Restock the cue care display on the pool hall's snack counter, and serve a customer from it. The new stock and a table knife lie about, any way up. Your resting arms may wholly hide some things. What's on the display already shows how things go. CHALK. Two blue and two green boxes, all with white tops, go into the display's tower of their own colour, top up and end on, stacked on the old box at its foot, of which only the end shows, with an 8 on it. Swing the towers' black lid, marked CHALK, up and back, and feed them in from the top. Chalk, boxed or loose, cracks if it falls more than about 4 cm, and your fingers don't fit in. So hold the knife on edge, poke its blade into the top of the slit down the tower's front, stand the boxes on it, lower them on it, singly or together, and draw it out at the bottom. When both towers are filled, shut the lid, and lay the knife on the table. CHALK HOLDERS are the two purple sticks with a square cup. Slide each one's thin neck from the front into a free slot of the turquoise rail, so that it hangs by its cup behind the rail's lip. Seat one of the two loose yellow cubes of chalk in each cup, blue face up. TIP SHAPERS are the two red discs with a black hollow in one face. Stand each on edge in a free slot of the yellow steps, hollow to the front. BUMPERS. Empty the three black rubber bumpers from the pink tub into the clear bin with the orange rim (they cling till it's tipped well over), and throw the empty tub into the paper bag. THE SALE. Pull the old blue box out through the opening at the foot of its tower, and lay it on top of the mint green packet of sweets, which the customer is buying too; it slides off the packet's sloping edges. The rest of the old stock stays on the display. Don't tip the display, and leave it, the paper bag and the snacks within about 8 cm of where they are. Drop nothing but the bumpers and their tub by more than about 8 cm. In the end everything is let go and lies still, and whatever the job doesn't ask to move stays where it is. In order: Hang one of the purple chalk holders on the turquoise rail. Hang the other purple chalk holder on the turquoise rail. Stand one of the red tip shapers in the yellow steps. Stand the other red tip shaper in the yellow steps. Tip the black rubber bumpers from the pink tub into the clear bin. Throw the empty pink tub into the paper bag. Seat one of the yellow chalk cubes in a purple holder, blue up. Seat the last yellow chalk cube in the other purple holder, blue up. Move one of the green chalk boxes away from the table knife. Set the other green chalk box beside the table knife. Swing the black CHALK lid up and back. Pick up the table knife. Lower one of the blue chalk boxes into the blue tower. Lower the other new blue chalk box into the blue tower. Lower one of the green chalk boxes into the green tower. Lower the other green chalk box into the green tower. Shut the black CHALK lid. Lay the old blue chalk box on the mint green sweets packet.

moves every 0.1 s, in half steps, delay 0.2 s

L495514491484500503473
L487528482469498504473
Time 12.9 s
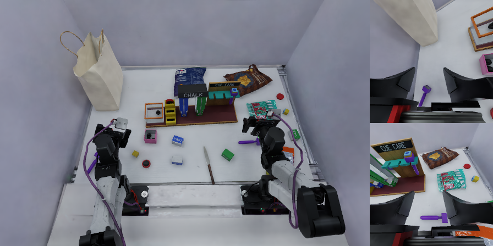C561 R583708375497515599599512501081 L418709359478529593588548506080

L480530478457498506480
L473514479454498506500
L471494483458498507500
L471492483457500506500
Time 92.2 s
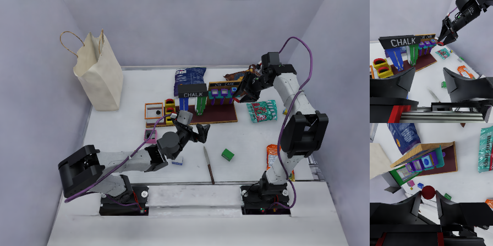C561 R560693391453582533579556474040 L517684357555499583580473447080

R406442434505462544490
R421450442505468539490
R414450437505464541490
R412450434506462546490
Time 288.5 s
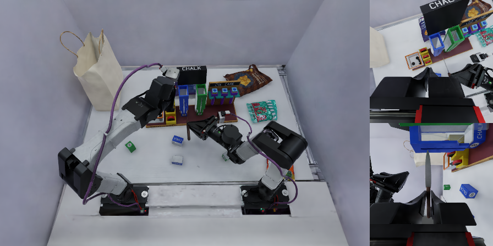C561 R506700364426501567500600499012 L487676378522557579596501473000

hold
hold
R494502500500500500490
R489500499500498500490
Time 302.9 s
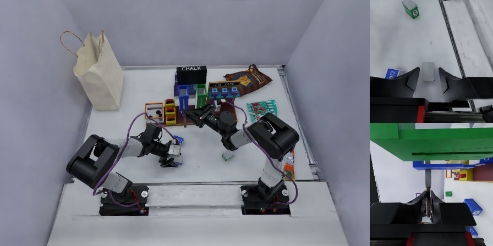C561 R503699379425500567499600499012 L495734332586549485483499401054

L501498504
L503498503
L501496501
L501496501
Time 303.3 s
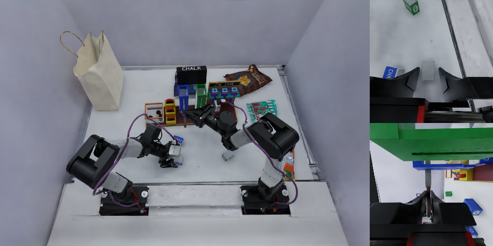C561 R503699379425500567499600499012 L494735333585550486484499401054

L501496501
L501496501
L501496501
L501496501
L501496501
L501496501500500497464
L501496501500500497464
L501496501500500497474
L503496500500500497488
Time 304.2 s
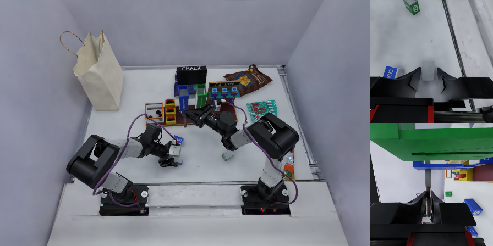C561 R503699379425500567499600499012 L495735333585550486484499401038

L503496500500500497488
L503496500500502497488
hold
L503496500
L503498497
L503498500
L503498500
hold
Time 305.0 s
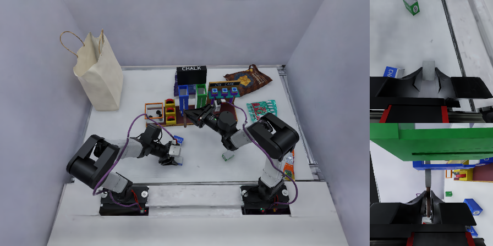C561 R503699379425500567499600499012 L495734333586550486484499401031

hold
hold
hold
L501492501499498501490
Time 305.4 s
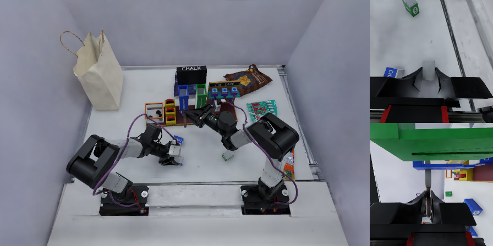C561 R503699379425500567499600499012 L495734332586549485484499401031

L501482501497498503490
L497460508496492504490
L489440515494484505490
L473418524491470508490
L457412530489458512490
L442436528480448520490
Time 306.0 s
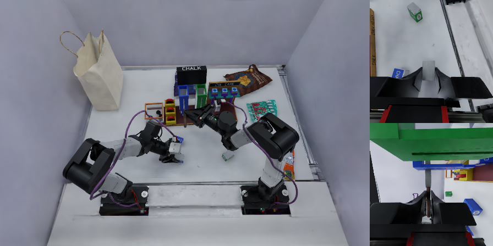C561 R503699379425500567499600499012 L496725335587547488486502401031

L435462520474442525490
L435478517469440528490
L438476523470436529490
L450456540477434526490
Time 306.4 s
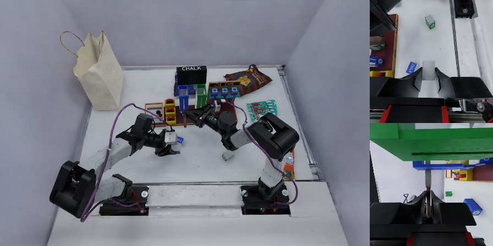C561 R503699379425500567499600499012 L490714339587550504506498400031

L456442550483432523490
L463438554486430520490
L468440558488430519490
L474444558489430518490
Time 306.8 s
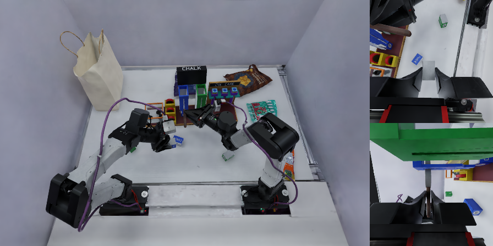C561 R503699379425500567499600499012 L486704345579557522532493405031

L480444558491430516490
L486450563492428515490
L488458567492426515490
L490462570495426512490
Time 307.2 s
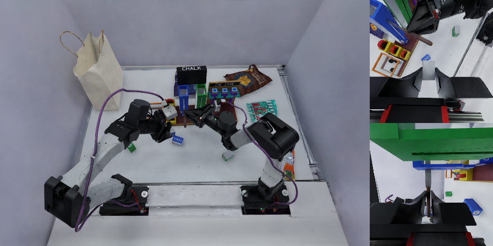C561 R503699379425500567499600499012 L487693353569561540555492417031

L490462573498426510490
L493456576502426506490
L495448579508426503490
L498438582513424499490
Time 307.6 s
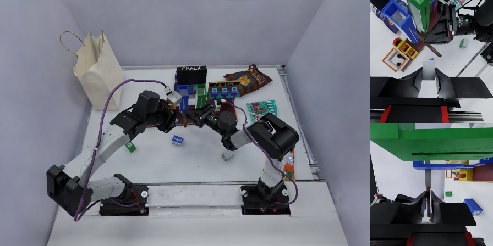C561 R503699379425500567499600499012 L490687361554564554574493433031

L499430586516424497490
L495436588519424497490
L492444587519424497490
L488456586520424498490
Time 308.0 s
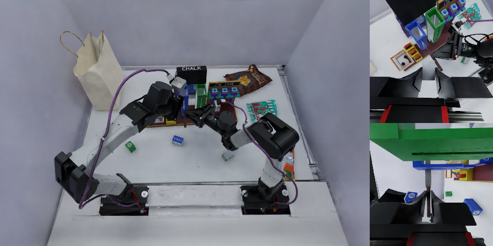C561 R503699379425500567499600499012 L495678372540561569589494454031

L488462586520426498490
L488462591523428498490
L487460594524430500490
L492460596526438499490
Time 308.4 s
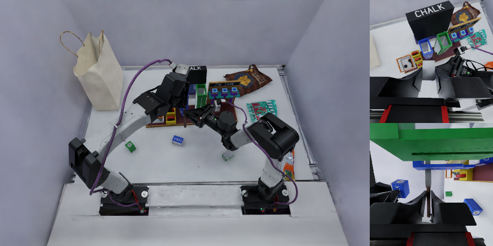C561 R503699379425500567499600499012 L499674383521556580597494478031

L496460595526446496490
L493466579526456496490
L492478572523464496490
L492486569523470496490
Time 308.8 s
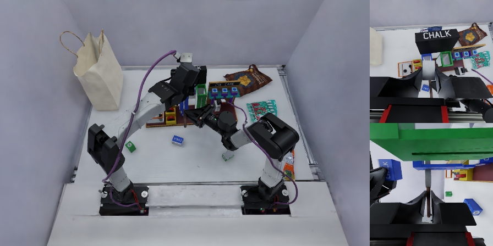C561 R503699379425500567499600499012 L503672396506551586600494496031

L486500550516476499490
L477510534510478502490
L465512518507480505490
L461510513505480506490
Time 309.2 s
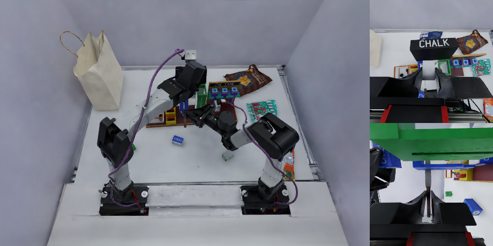C561 R503699379425500567499600499012 L506675402503549587600495499031

L461516510504482507490
L460520509502482509490
L461524508500482508490
L461524508500482508490
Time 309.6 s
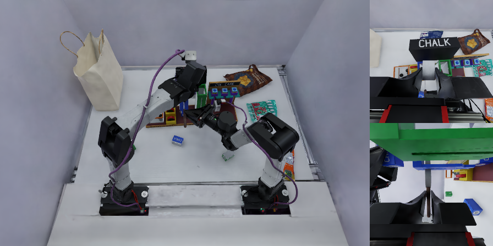C561 R503699379425500567499600499012 L506676402503549587600495499031

L461526508500484508490
L461530505498484510490
L463530504498484510490
L467520505501484507490
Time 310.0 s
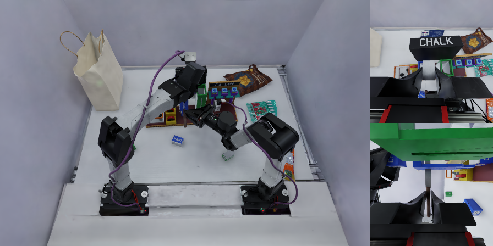C561 R503699379425500567499600499012 L505678402502551586600496500031

L467518505501484507490
L467518505501484507490
L468516507501484507490
L468516507501484507490
L468512507504486507490
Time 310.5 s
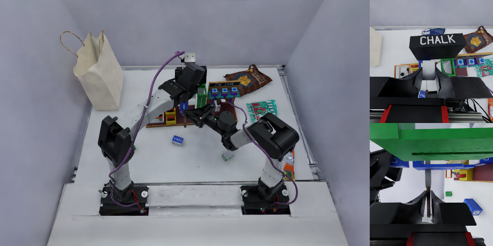C561 R503699379425500567499600499012 L504679401501551586600497500031

L473508505504486507490
L480500504504490504490
L493488507506494500490
L498488504
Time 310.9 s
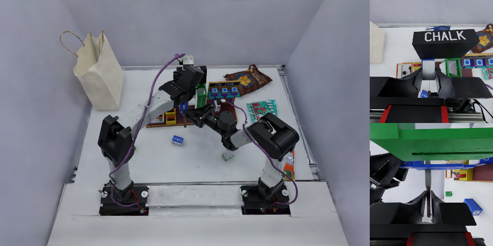C561 R503699379425500567499600499012 L501682402495552585600500506032

L501488504
L503490503
L504490502
L504490502
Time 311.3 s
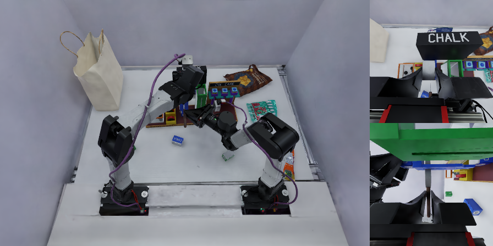C561 R503699379425500567499600499012 L500682402493551586600501507032

L504492502
L504492502
L503492500
L503494500
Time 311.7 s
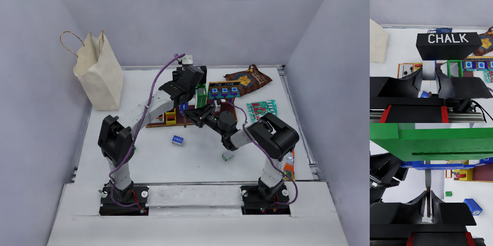C561 R503699379425500567499600499012 L500682402493550586600501507032

L503494500
L503494500
L503494500
L503494500
L503494500
L501496499
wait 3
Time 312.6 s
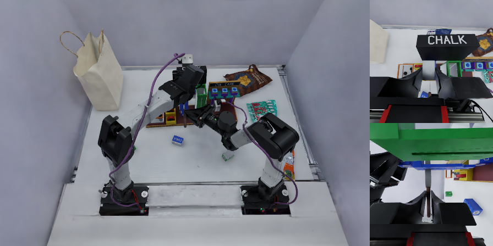C561 R503699379425500567499600499012 L500681403494550586600500507032

L503504500
L505508503501500499490
L505514503
L504520502
L503524500
L499534496
L496542493496500504490
L495546491494500505490
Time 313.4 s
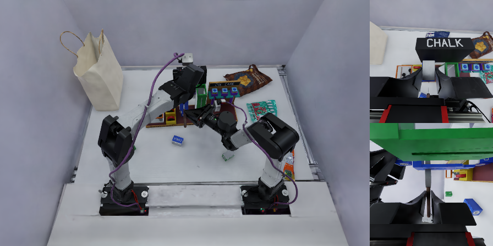C561 R503699379425500567499600499012 L501680404495548588600497507032

L493538493494500505490
L496530493496500504490
L496526493496500504490
L496528493496500504490
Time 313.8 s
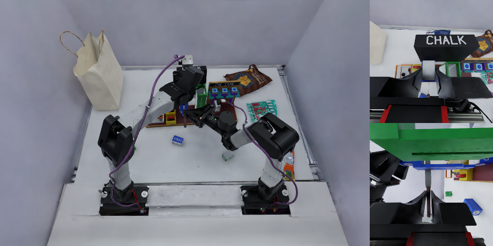C561 R503699379425500567499600499012 L501682403495548587600498507032

L493528493494500505490
L493528493494500505490
L495524494496500504490
L496520493496500504490
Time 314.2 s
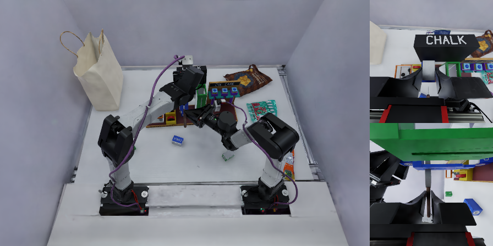C561 R503699379425500567499600499012 L501683403495548587600498507032

L496520493496500504490
L493520493494500505490
L493520493494500505490
L495520491493500507490
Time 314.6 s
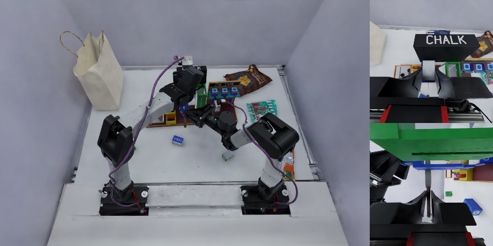C561 R503699379425500567499600499012 L501683404495547588600497507032

L493520493493500507490
L495520494493500507490
L496520493493500507490
L495518494494500505490
L495518494494502505490
L496518493494502505490
L496518493494502505490
L495518494494502505490
L498516494494502505490
L496516496494502505490
L498516494494500505490
L498516494494500505490
L498516494496500504490
L496516496496502504490
L498516494494502505490
L498516494494502505490
L498516494494502505490
L498516494494502505490
L496508493494500505490
L496500490493500507490
L496494490493500507490
L499490490493500507490
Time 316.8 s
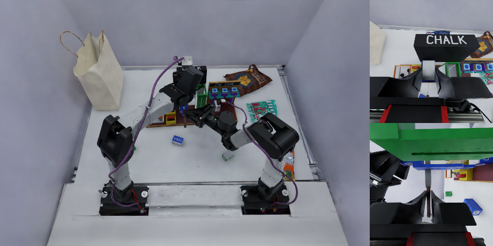C561 R503699379425500567499600499012 L501683403495548588600497508032

L507478499
L507468499
L506468500
L504468502
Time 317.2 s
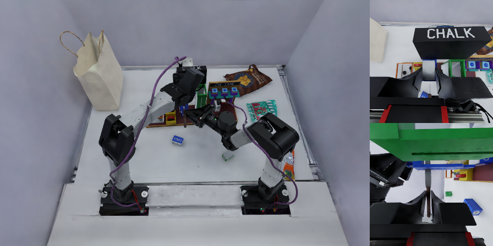C561 R503699379425500567499600499012 L500686402493552585600501508032

L506468500504500496490
L506468500504500496490
L506470500504500496490
L501470501506498495490
L501470501506498495490
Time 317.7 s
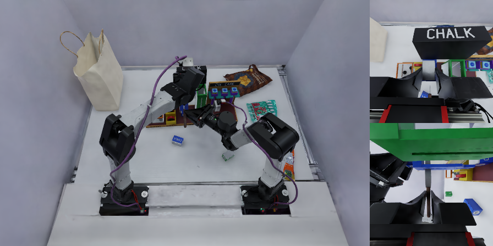C561 R503699379425500567499600499012 L500686402492552585600502508032

L501470501506498495490
L503470500506498495490
L501470501506498495490
L501470501506498495490
L501476501504500496522
L501482501504500496522
L501488501503500497519
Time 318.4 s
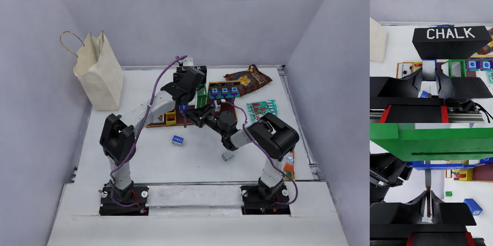C561 R503699379425500567499600499012 L500686402492553585600503508033

L514496504503504495500
L515502505503504495500
L515500505502504493500
L515500505502504493500
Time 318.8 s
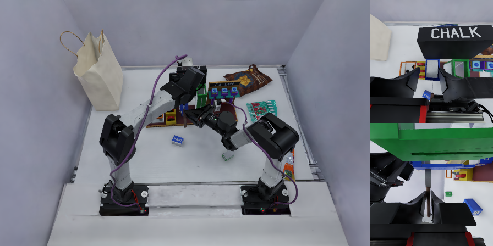C561 R503699379425501567499600498012 L498686402489553584599505510052

L515500505502504493500
L517500504502504493500
L517500504502504493500
L517500504503504495500
L515500505503504495500
L515502505502504496500
L514502504502504496500
L514502504500504494500
L514502504500504494500
L514502504502502496500
L511502503
L508500503
L507500505
L505500503
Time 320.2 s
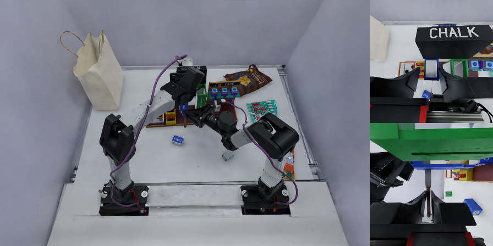C561 R503699379425501567499600498012 L499686402491553584600504509052

L503500503
hold
hold
hold
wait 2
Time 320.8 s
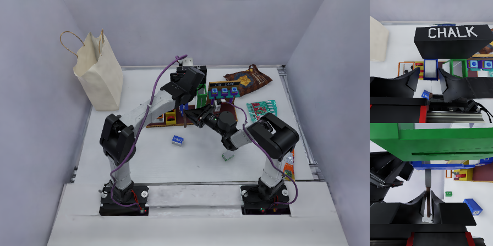C561 R503699379425501567499600498012 L499686402491553584600504508052

hold
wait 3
R500508500501496501490 L504470499506498495520
R499516499504494502490 L509440495510498491520
R499522499505494503490 L507418493513496488515
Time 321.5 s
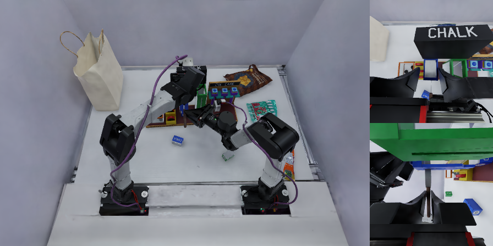C561 R503699379425501567499600498012 L500686402492554584600504507057

R501532501504494502490 L481376493527488473500
R503532503504496502490 L459344496539484460500
R503518500 L456352499539484460500
R503504500505498503490 L463360504536486465500
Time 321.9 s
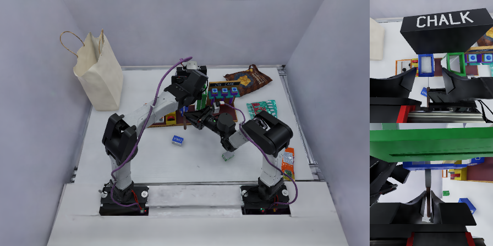C561 R503706379424503565501600497012 L502688399494556582600504505072

R503488500505498503490 L475378514533486471500
R503488500505498503490 L459412499530486473500
R501496501 L439428479532486469500
R501496501 L427440458530488471500
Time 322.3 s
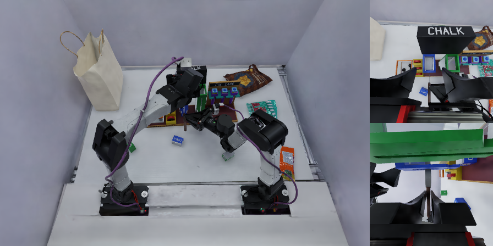C561 R503708379424503565501600496012 L501681397497551586600495506072

R501494501 L430430455532490469500
R503494503 L447422470533492468500
R501492501 L455436468531494472500
R501492501 L460452461530496476500
